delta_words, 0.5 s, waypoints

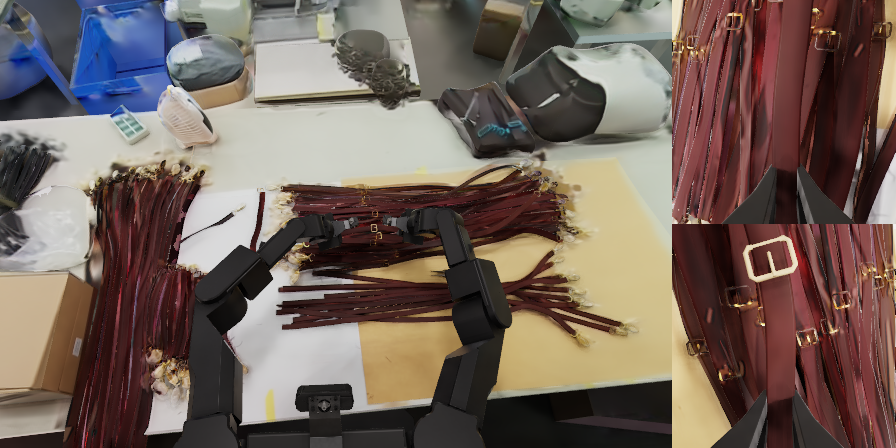R 181 1120 605, -35 88 32, 14 -29 95, 15. L -16 1115 591, 38 86 34, 23 27 -94, 12. Camera 1245, -2 87 49, 100 2 0

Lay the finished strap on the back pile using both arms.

R left 8 down 29 away 36 cw 1 tipleft 1 close 15 L left 9 down 33 away 38 tipaway 1 ccw 1 tipleft 2 close 12
